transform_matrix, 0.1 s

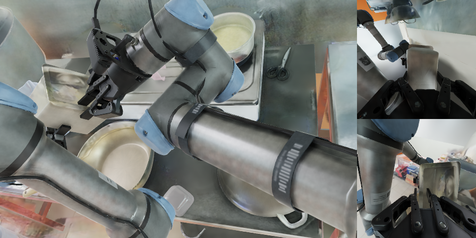R 305 371 422, -36 83 -43, 87 46 16, 30. L 311 451 397, 38 -81 46, 86 49 15, 77. Camera 11 -23 843, 51 34 -79, 20 -94 -27
right matrix: -0.336 0.870 -0.360 0.305 0.318 0.465 0.826 0.371 0.887 0.163 -0.433 0.422; gripper: 0.030
left matrix: 0.340 0.861 0.378 0.311 -0.336 0.487 -0.806 0.451 -0.878 0.147 0.455 0.397; gripper: 0.077

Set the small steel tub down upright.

right matrix: -0.335 0.871 -0.360 0.301 0.320 0.465 0.826 0.381 0.886 0.161 -0.434 0.416
left matrix: 0.341 0.860 0.380 0.311 -0.334 0.488 -0.806 0.451 -0.879 0.148 0.454 0.397; gripper: 0.037
